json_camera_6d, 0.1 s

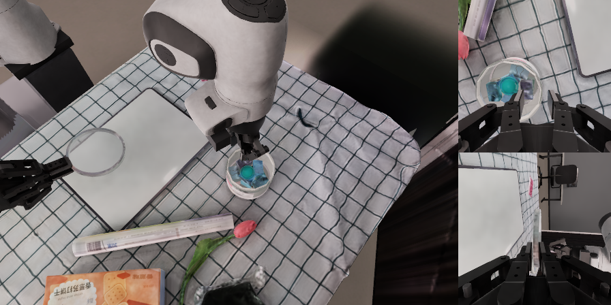R -296 28 533, 76 -41 50, 21 -57 -79, 9. L 22 -12 604, -1 45 89, -53 -76 38, 32. Camera 621, 0 -44 -90
{"right": {"position": [-0.296, 0.028, 0.533], "rotation": [-0.611, -0.710, 0.350, 0.209, -0.571, -0.794], "gripper": 0.009}, "left": {"position": [0.022, -0.012, 0.604], "rotation": [-0.849, 0.468, -0.244, -0.528, -0.760, 0.380], "gripper": 0.032}}

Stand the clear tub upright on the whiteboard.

{"right": {"position": [-0.296, 0.028, 0.533], "rotation": [-0.611, -0.711, 0.349, 0.209, -0.570, -0.795], "gripper": 0.000}, "left": {"position": [0.018, -0.016, 0.610], "rotation": [-0.851, 0.471, -0.234, -0.526, -0.764, 0.374], "gripper": 0.032}}
